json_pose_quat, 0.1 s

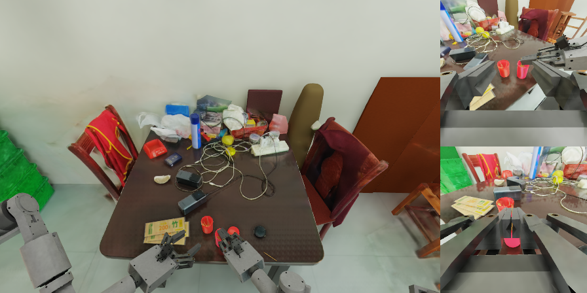R 474 -7 93, 78 46 -43, 50 -86 -1, 1. L 414 104 172, 68 -57 -45, -64 -77 0, 60. Base. Camera 105 -1 900, 73 0 -68, -1 -100 0
{"right": {"position": [0.474, -0.007, 0.093], "rotation": [0.142, -0.816, -0.220, -0.515], "gripper": 0.001}, "left": {"position": [0.414, 0.104, 0.172], "rotation": [0.179, 0.802, -0.291, 0.490], "gripper": 0.060}, "base": [0.000, 0.000, 0.000]}

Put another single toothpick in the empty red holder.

{"right": {"position": [0.471, -0.003, 0.093], "rotation": [0.146, -0.815, -0.222, -0.515]}, "left": {"gripper": 0.062}}
